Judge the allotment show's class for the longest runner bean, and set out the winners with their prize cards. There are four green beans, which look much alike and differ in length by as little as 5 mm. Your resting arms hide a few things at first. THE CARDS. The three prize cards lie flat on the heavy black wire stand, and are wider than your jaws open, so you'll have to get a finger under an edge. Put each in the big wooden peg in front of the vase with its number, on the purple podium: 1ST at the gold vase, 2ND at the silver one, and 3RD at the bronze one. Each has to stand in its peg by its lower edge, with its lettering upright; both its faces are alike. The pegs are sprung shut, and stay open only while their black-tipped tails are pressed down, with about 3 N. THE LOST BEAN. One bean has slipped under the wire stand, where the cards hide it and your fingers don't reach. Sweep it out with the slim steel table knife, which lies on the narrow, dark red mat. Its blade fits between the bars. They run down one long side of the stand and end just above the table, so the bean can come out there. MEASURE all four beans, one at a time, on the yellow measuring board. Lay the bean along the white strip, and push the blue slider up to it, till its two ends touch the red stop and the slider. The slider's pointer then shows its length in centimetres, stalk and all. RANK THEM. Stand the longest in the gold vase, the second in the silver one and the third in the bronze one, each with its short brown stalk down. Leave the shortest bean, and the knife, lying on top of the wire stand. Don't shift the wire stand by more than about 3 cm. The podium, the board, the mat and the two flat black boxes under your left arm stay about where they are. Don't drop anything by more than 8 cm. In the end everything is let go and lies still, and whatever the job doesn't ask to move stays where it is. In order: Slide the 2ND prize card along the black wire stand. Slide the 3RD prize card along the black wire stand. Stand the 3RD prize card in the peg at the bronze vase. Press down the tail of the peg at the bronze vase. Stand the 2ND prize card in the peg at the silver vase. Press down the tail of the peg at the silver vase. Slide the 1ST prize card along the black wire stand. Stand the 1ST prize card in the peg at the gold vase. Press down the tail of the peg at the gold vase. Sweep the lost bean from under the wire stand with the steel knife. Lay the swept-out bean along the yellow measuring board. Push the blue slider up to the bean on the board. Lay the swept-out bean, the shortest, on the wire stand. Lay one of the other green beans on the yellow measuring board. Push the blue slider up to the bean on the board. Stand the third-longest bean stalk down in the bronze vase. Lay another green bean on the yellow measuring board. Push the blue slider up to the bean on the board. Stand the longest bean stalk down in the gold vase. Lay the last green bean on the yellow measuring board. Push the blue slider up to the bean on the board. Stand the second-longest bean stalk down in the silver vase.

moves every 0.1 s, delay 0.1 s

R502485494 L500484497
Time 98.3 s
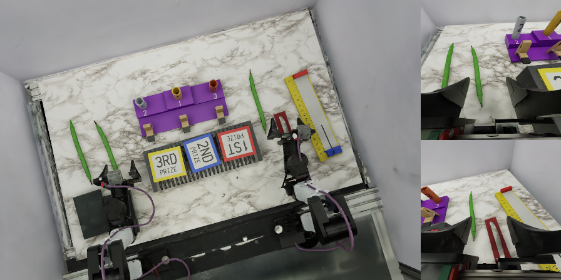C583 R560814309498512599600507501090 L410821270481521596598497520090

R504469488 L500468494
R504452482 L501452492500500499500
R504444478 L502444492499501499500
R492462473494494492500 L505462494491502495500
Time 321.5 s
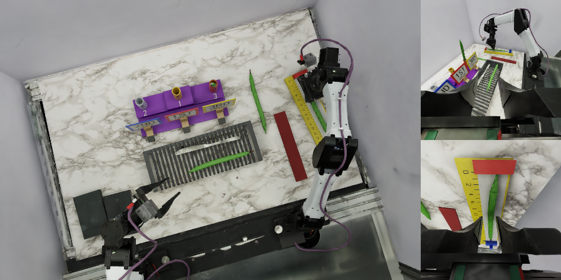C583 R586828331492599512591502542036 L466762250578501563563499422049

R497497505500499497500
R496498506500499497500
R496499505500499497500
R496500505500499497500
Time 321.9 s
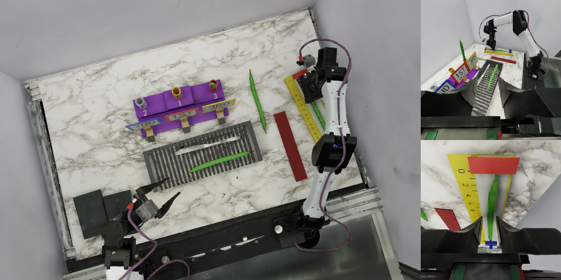C583 R587830331493599509591502542036 L466762250578501563563499422049

R496499505500499497500
R497500506500499497500
R497500506
R497500506
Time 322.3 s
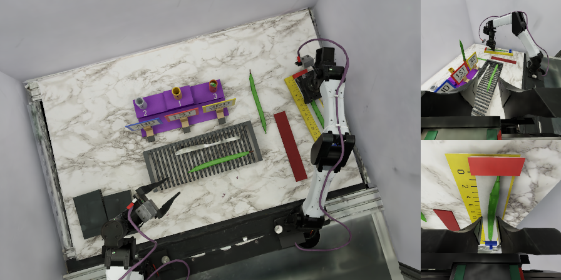C583 R586832331495600507590502543036 L466762250578501563563499422049

R497500506
R497500506
R497500505
R497499505
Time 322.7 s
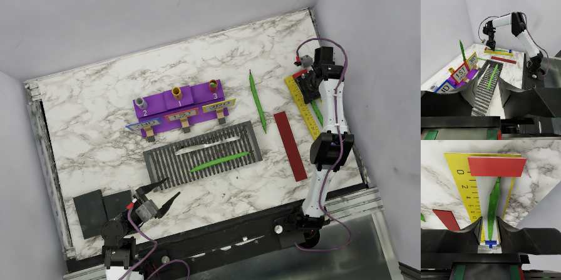C583 R586832331497600506590501543036 L466762250578501563563499422049

R497499504
R497499504
R498499503
R498499503
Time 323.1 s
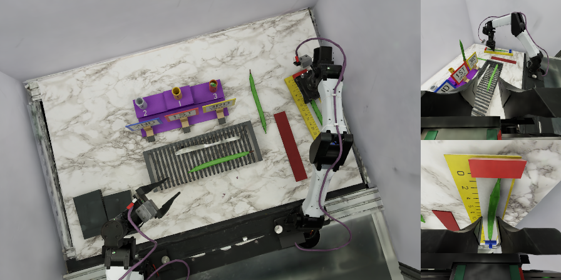C583 R586832331497600506590500544036 L466762250578501563563499422049

R498499503
R498499503
R498499503
R498499503
R498499503
R498499503
R498499502
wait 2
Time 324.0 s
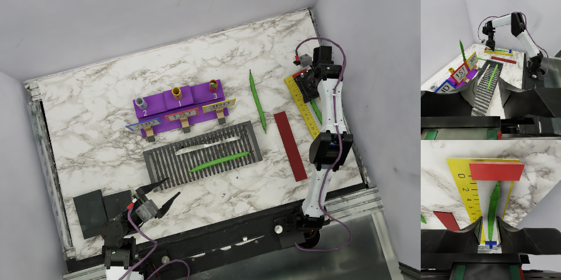C583 R586832332497600507590500543036 L466762250578501563563499422049

hold
R500499500501500501464
R500499500501500501464
R500500498500500500477
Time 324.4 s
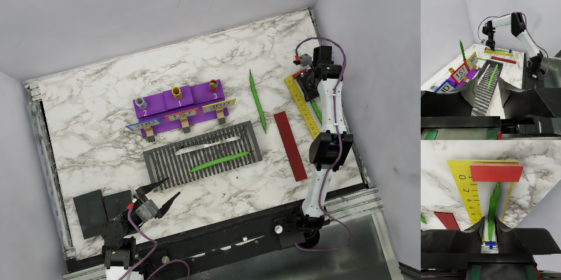C583 R586832332497600508590500543020 L466762250578501563563499422049

R500500497499500500485
R500500497499500500485
R500500497499500500485
R500500497
R500500497
R499484496503500502490
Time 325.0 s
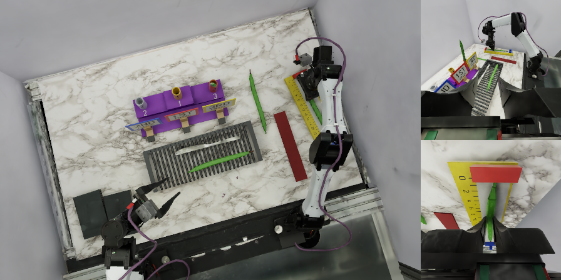C583 R586832333497600508590499543017 L466762250578501563563499422049

R498468494507500504490
R493449492514500507490
R490429494520501509490
R485408498530502511490
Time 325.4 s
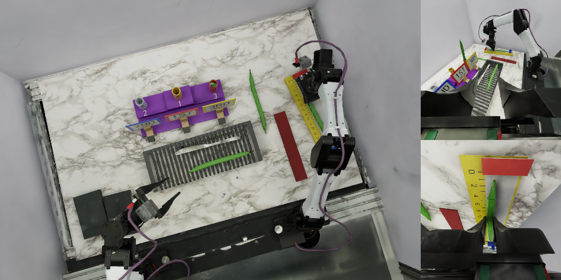C583 R583829329491599511590503544017 L466762250578501563563499422049

R479396502537503513490
R474395500540503515490
R471398501540504517490
R467404502539503518490
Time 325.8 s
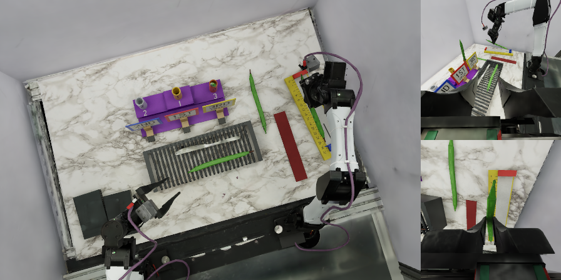C583 R576802326479589542590501543017 L466762250578501563563499422049

R461407502538502518490
R450414499535501518490
R443416496534500517490
R435424493530499516490
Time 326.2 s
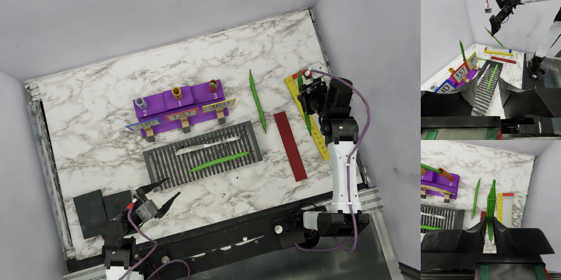C583 R563779322467565568590501543017 L466762250578501563563499422049

R431431491527499515490
R430438491525500514490
R432444491523501513490
R436445491522503513490
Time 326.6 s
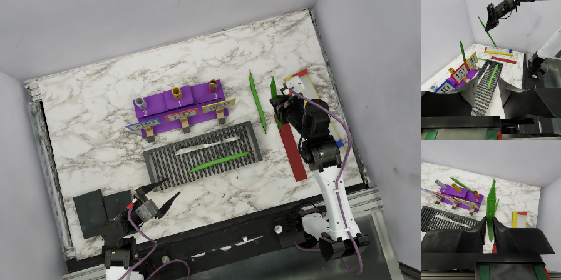C583 R537764316451543575584503553017 L466762250578501563563499422049

R438443492522504513490
R439440492522505514490
R439439492522506514490
R439440496522507515490
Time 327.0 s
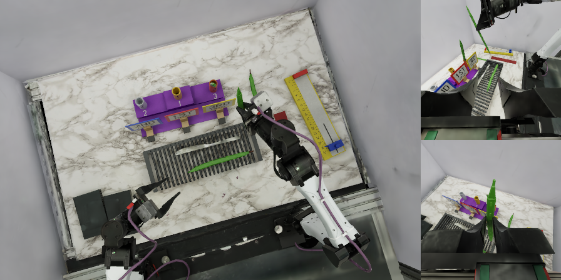C583 R511754308440527575579502562017 L466762250578501563563499422049

R437442502521507515490
R442449521518510514490
R448451534516511513490
R459456548514513512490
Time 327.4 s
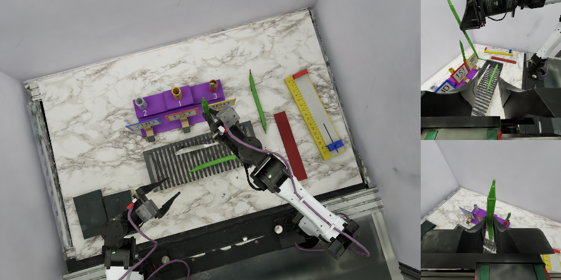C583 R487748304435512575576500566017 L466762250578501563563499422049

R464462553512514511490
R466466554510513509490
R465470553509512508490
R468480549508511507490
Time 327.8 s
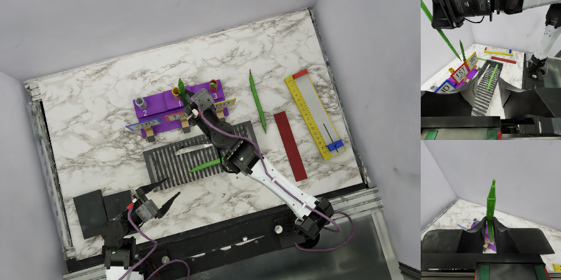C583 R470745318439503579579501561017 L466762250578501563563499422049

R472490545508511506490
R484506534506510504490
R492514526506509504490
R501517518506508504490
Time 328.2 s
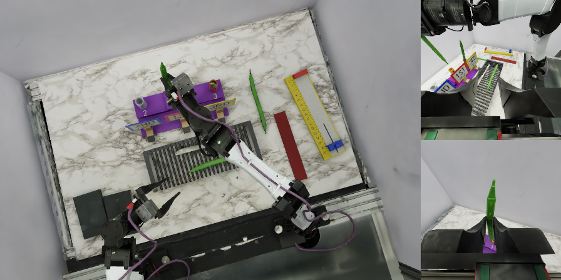C583 R459750329442501582582501558017 L466762250578501563563499422049

R504517515507508505490
R505510514506508504490
R506499513506508504490
R507488511506507503490
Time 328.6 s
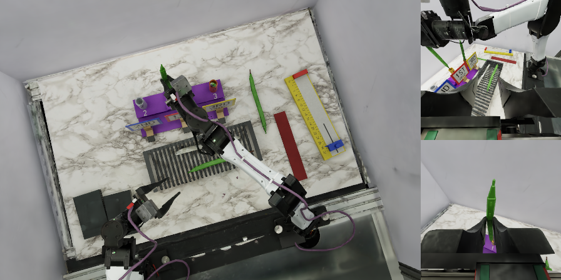C583 R458759331443500582582501557017 L466762250578501563563499422049

R508484510505507503490
R508486509505506502490
R508488509504506502490
R507488508504506502490
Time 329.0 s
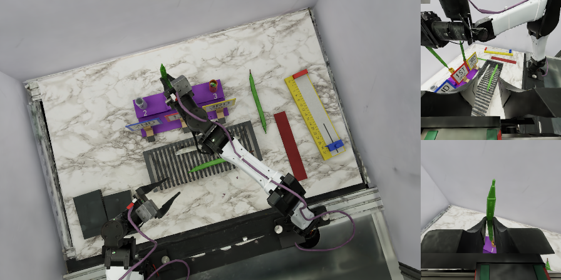C583 R458759332445497583583501555017 L466762250578501563563499422049

R505491506503504502490
R503493505502503501490
R501495503
R501495502
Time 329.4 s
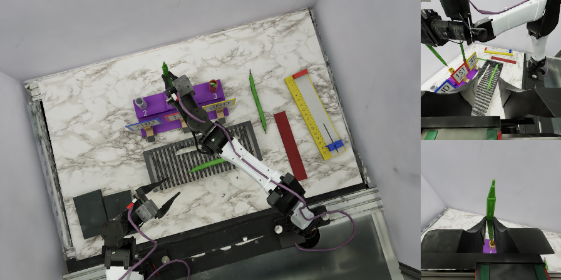C583 R459758333449495586586501552017 L466762250578501563563499422049

R500496500
R500497500
hold
hold
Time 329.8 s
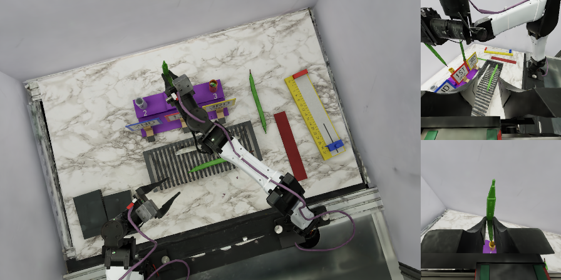C583 R459757334449494586586501551017 L466762250578501563563499422049

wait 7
R501506500
R502510502
R503514502
R503518501
R501523500
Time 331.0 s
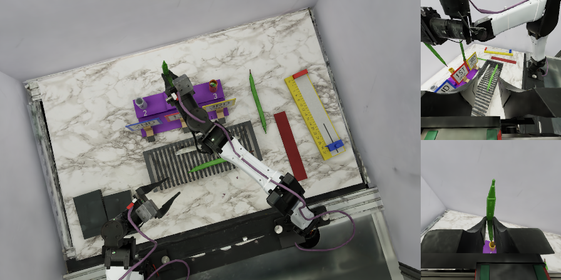C583 R459757334449493586586501551017 L466762250578501563563499422049

R501525500
R501522500
R501522500
R501523500
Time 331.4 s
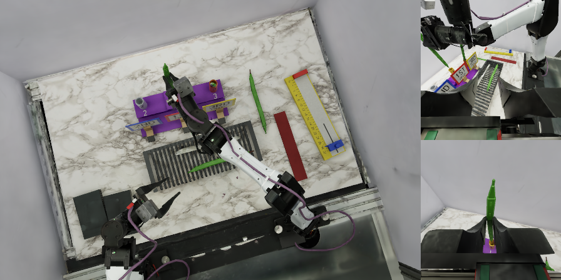C583 R459762334449494586586500551017 L466762250578501563563499422049

R501524500
R501530500
R501535500
R501542501
